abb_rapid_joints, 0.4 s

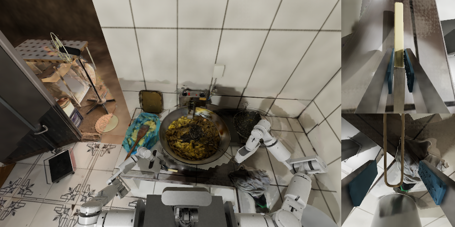R joints -13 48 36 -94 82 120 13, 389 -399 304, -3 -2 -100, 56 -83 0, 54. L joints -121 -88 137 -68 -54 72 63, 444 115 30, -9 -56 -82, -99 16 0, 12. Camera -96 29 1348, 66 4 -75, 3 -100 -3
T_ROB_R: MoveAbsJ [-12.9,47.8,36.1,-94.0,82.1,119.6,12.9], vmax, fine, tool0;
T_ROB_R: g_MoveTo 54.2;
T_ROB_L: MoveAbsJ [-120.6,-87.9,136.6,-68.4,-53.7,71.8,63.1], vmax, fine, tool0;
T_ROB_L: g_MoveTo 12.3;

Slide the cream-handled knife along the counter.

T_ROB_R: g_MoveTo 54.8;
T_ROB_L: MoveAbsJ [-120.6,-86.9,136.2,-68.5,-54.3,72.4,63.9], vmax, fine, tool0;
T_ROB_L: g_MoveTo 0.0;
